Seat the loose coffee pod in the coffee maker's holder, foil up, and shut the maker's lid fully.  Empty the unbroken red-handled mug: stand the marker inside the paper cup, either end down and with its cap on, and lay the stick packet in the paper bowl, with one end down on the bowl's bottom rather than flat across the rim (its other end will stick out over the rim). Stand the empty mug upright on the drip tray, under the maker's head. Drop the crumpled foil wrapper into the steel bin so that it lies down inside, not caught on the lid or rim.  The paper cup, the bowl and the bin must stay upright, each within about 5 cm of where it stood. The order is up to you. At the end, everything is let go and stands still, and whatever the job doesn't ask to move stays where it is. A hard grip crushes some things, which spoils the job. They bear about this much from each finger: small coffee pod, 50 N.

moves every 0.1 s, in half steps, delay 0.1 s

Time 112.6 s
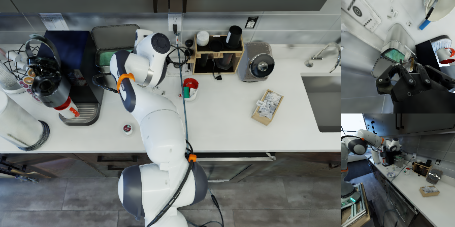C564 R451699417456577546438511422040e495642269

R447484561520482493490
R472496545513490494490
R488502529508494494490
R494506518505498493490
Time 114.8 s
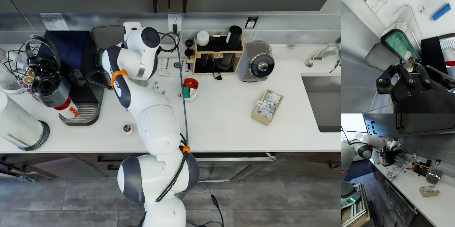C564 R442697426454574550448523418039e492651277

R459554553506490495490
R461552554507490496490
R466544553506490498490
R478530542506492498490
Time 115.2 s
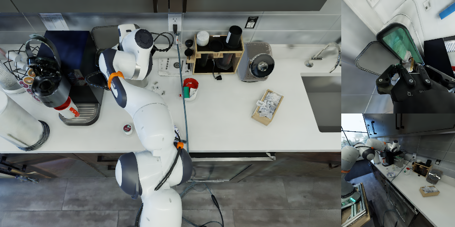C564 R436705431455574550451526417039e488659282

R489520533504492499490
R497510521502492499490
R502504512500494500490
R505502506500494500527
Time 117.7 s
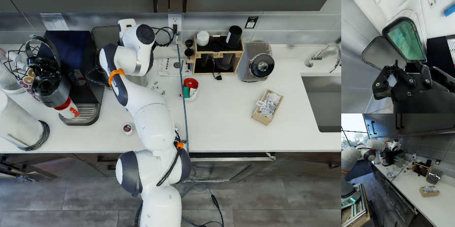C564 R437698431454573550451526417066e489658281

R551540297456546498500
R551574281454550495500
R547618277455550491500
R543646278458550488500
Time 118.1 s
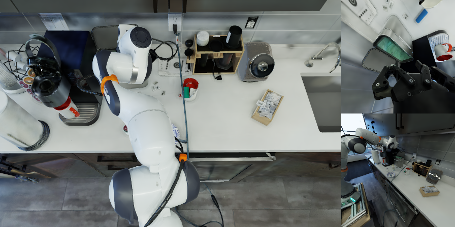C564 R441695410461581544436511424066e490639265

R536654289466548487500
R532636308473546486500
R526618323478546487500
R521606336483544486500
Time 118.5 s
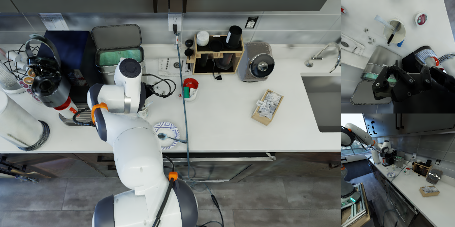C564 R442719382473590533422499437066e487628250

R518590357487538488500
R516576376490532488500
R517550412495526491500
R516528442499520493500
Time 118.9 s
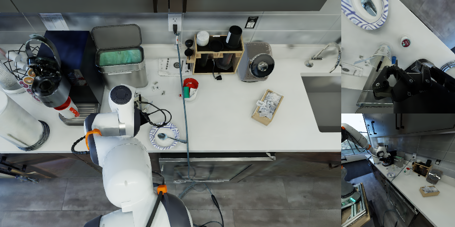C564 R443735361482595526413497451066e484624242

R514508470503514495500
R511494488505508493500
R509488498506506495500
R505486503505504496500
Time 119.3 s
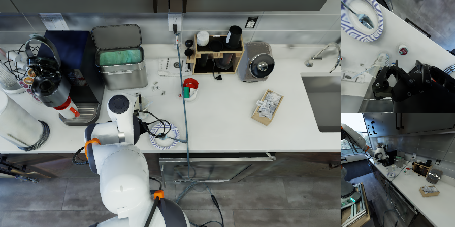C564 R444739355485596525411498455066e483623239

R504486505506504498500
R504486505506504498500
R503488503506504498500
R502492499
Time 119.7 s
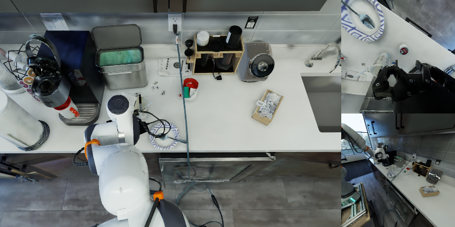C564 R444738355486595527410499456066e483623238

R502496499
hold
hold
hold
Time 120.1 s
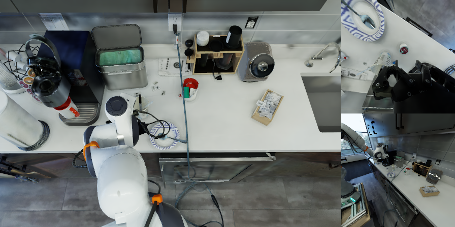C564 R444737355487595528410500457066e483622237

hold
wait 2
R498538501
R497576500
R496602501
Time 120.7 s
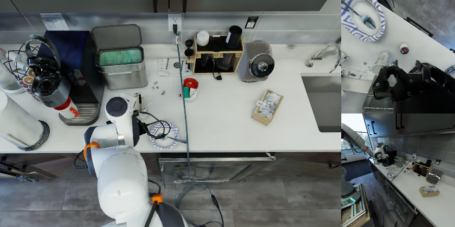C564 R445739355487595529410501457066e483623238

R494616502
R492598506
R494576508
R493550511
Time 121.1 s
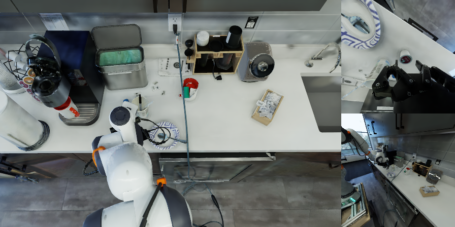C564 R445754354488595528410501457066e484626246

R495530510
R495516510
R495508510
R496504508
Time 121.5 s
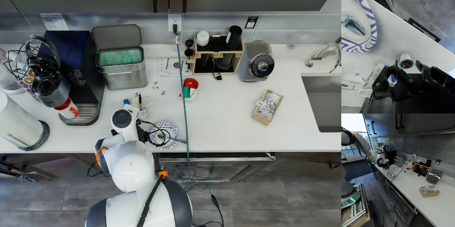C564 R445758354487595528410501457066e485628250

R498504510
R498504510
R498504510
R496504508
R496502508
R497500505
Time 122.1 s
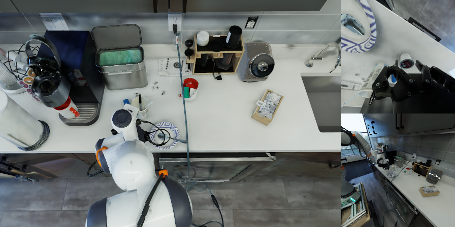C564 R444759354487595528410500457066e485628251

hold
hold
hold
hold
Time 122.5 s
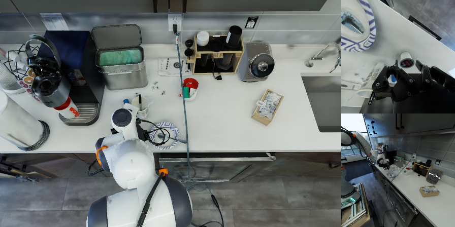C564 R444759355487595528410500457066e485629251

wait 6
R503500497499500498460
R503500497499500498460
R503500497499500498460
R502500499499500498460
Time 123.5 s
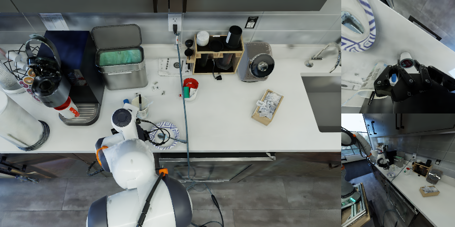C564 R444759355487595528410500457051e485629251

R502500499500500500460
R502500499500500500460
R502500499498500501460
hold
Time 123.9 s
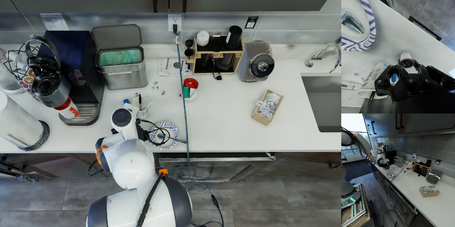C564 R444759355487595528410500457049e485629251

hold
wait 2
R500476497
R500454497
R500410500
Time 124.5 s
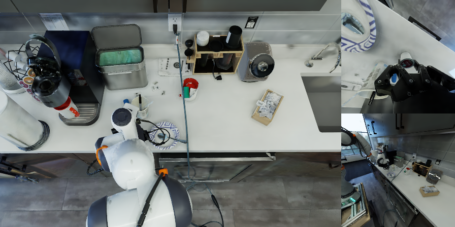C564 R444758355487595527409500458049e484628250

R500374500
R494348500
R493336498
R467340504506500498490
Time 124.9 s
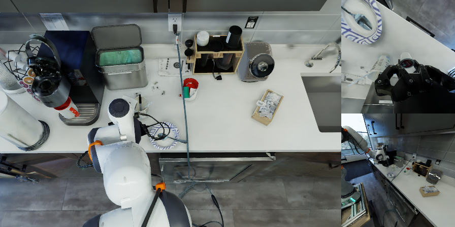C564 R444742356487595527409499458049e483624241

R444346514507502499490
R417358523507504499490
R401366531506506500490
R393370538507508499490
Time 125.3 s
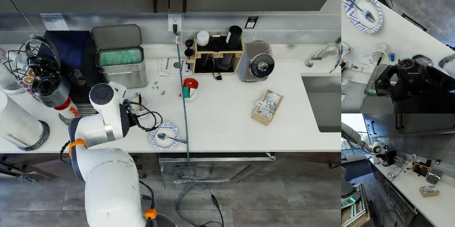C564 R436718357488595529409501458049e481621231

R393372544507508499490
R391374548507510499490
R388378553508510501490
R379388555508510501490
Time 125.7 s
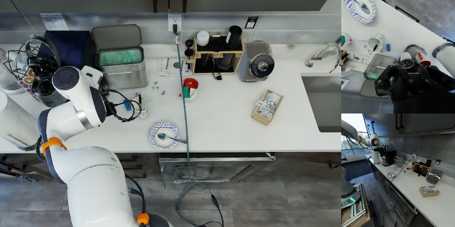C564 R420697360490594533408504462049e479621231

R371394555508510501490
R355412549508514504490
R343426547508516506490
R329458537508520509490
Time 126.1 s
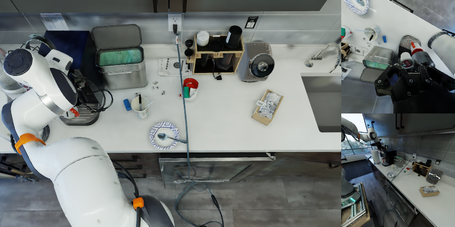C564 R402680363493592539406507467049e476624239

R323484532508522509490
R342506542505518509490
R363520555504514507490
R402524573502510506490
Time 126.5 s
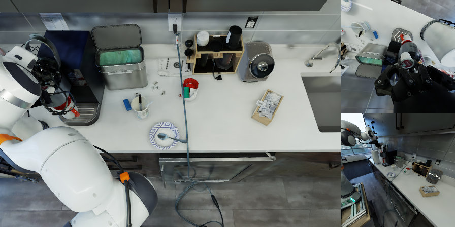C564 R378675363494590543403505475049e467631251

R429526581501506504490
R450522571501504504490
R463516558
R473510539
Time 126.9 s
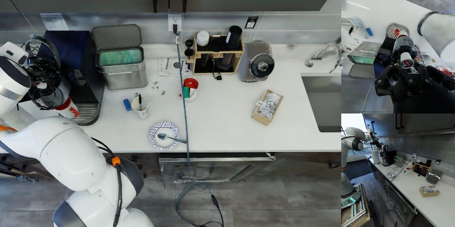C564 R369678371494590542403503478049e459641260

R481506527
R486504520
R490504516
R490506516
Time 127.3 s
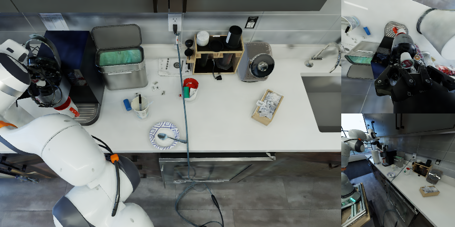C564 R367678373493591542402502479049e456644263

R490508513
R492508512
R494506508
R497502505
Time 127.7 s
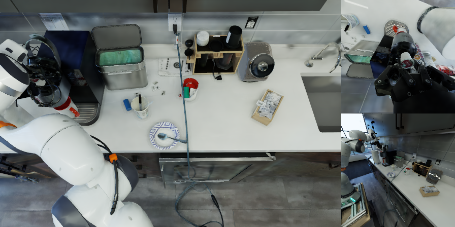C564 R366679374493590543402503479049e455645264

hold
hold
hold
hold
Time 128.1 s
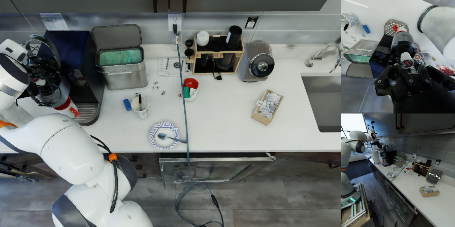C564 R366679375493590543402503478049e455646264

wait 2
R500510500
R500522500
R501532502
R501540502
R501542502
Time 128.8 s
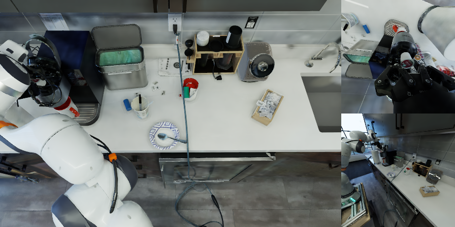C564 R366681375494590543403504478049e455646264

R504542502
R506540500
R507540502
R507536499
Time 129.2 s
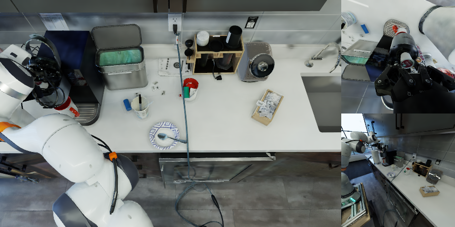C564 R365687376494590543403504477049e455646265

R507532499
R506524498
R506518498
R505512496
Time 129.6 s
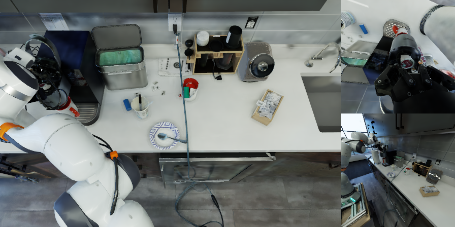C564 R366691377494590543403504477049e456646265

R503508495
R503506495
R503504495
R503502495
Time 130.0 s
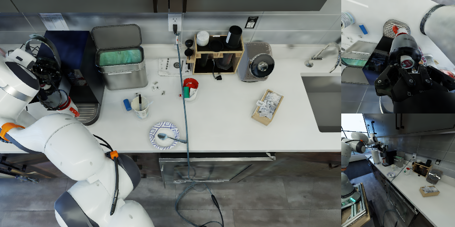C564 R366692377494590543403504477049e456646265

R502502493
R502502493
R502502493
R502502496
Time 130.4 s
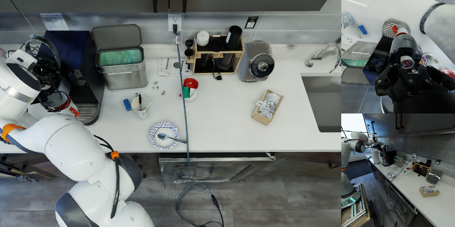C564 R366692377493590544402503478049e457645265

hold
hold
hold
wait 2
R499498498500500500514
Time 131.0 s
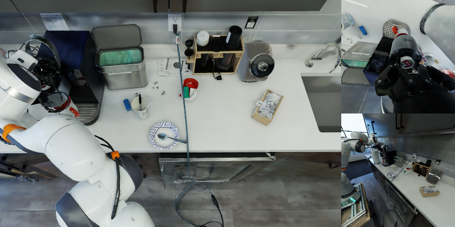C564 R367692376493590544402503479049e458645264

R499496498500500500514
R499498498500500500514
R500498500499500498508
R506470492
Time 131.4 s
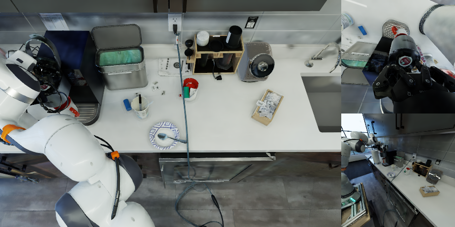C564 R366692376493590543402503478063e458645264

R510442484
R510426478
R508420475
R503440479
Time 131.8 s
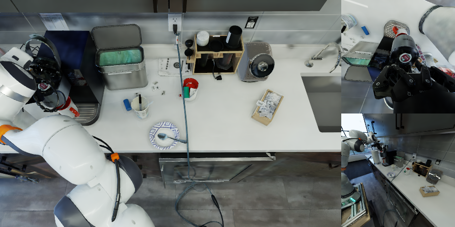C564 R367685374494589544402504479063e458643263

R500460484
R495484491
R495496497
R493502498496496501500
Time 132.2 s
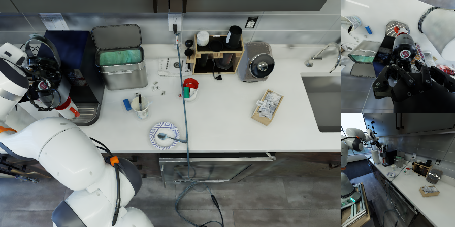C564 R368678372495589545402504480063e458641260

R493502498496496501500
R493502498496496501500
R493502498496496501500
R494500500
R497500503
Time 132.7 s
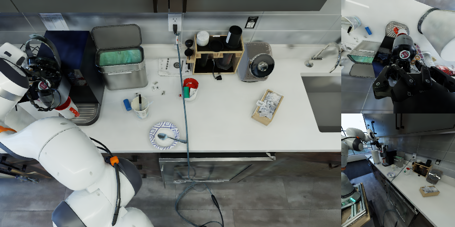C564 R368678371494589544402504479063e458641260

R497500503
R497502505
R497504505
R498502504
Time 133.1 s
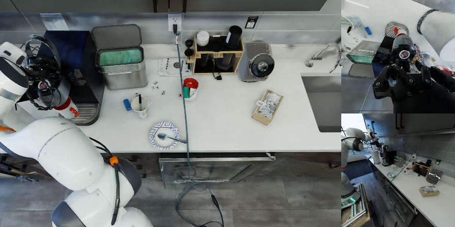C564 R368678371494590544402504478063e458641261

hold
hold
hold
hold
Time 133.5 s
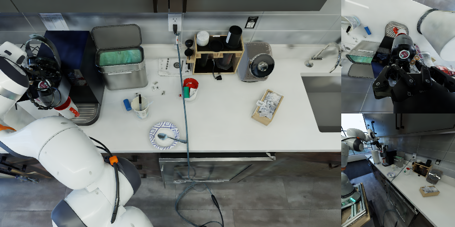C564 R367678372493590543402503478063e458642261

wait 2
R535482507500506518500
R570464517500512540500
R604446527501516554500
R633440524502520558500
R634448515504520557500
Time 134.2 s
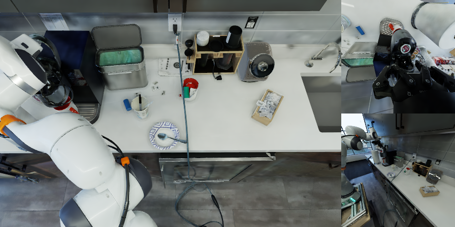C564 R374671377476587543403482483063e466637259

R621460510502522556500
R598478514502522556460
R579488525500522555460
R556498542495520556460
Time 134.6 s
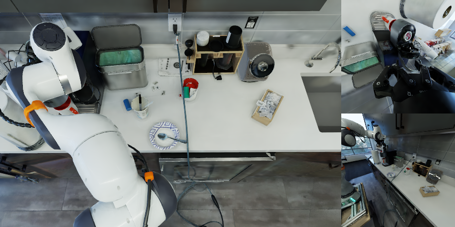C564 R390661384452575545414450492056e478629252

R539504556490520556460
R518508574488518557460
R498512591485518560469
R480512606485516563478
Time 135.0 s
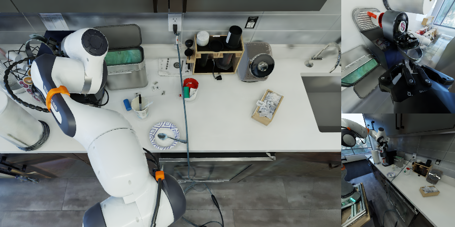C564 R396661393436561547432427503017e482630254

R472510618485516565488
R460508617485514563500
R452508614487514558500
R434510592492510543500
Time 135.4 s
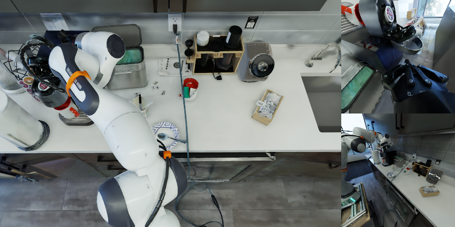C564 R392664407424545547456411514000e484640267

R419512574498508528500
R419508556499506517500
R428506545498508510500
R453502537500508506500
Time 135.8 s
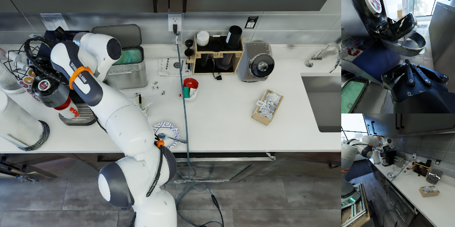C564 R380668415419536546468407517000e478653278

R472500532500508503500
R494498526500508503500
R507496523498508501500
R511496519498508501500
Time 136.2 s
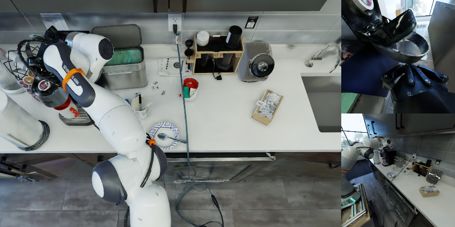C564 R373669417418534546470406516000e472658280

R513498515497508500500
R510500512497508500500
R509502511497508500500
R508502509497506500500
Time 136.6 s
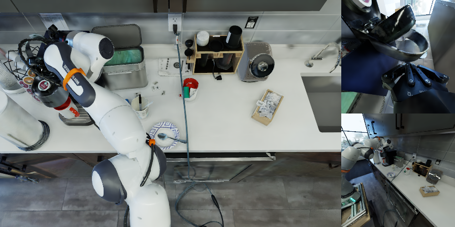C564 R374668419419534547470406517000e472659281

R506502508
R504500505
hold
hold
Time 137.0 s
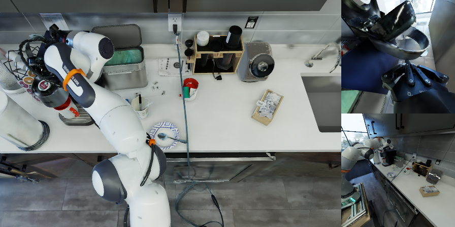C564 R375669420420535549471406518000e472659281

R498482473499502498500
R497464447
R497452416498504494500
R498448389495504491500
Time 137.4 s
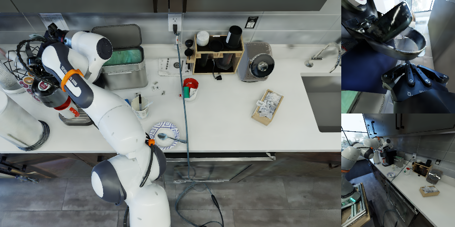C564 R374666418420534550472406518000e472657279

R504460368490506488500
R509476356486508483500
R511502346481510477500
R514522344477514470500
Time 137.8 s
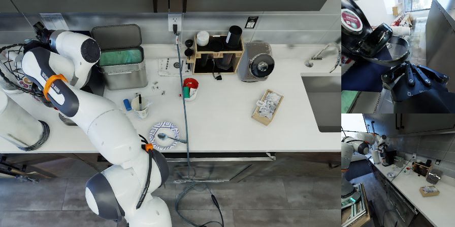C564 R371655405423536552470407520000e474644270

R520548347473518465500
R521564351473520462500
R523582363472518464500
R525596374470518465500
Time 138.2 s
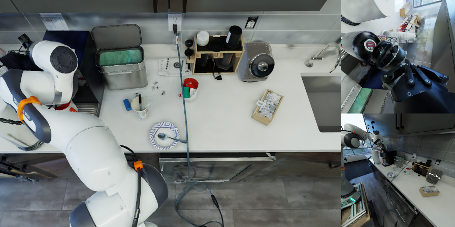C564 R368656387432551553461414531000e473632255

R527602396473516468500
R527604411475514471500
R526598431481510477500
R526590444484508482500
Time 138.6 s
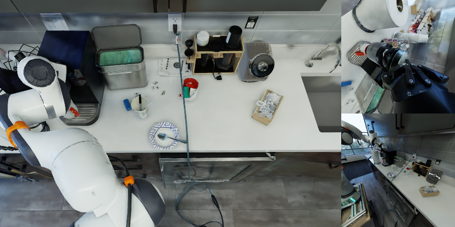C564 R368667375444564552453423544000e472628246

R526582457488504486500
R524574464491502489500
R523562468494502492500
R519554470496500493500
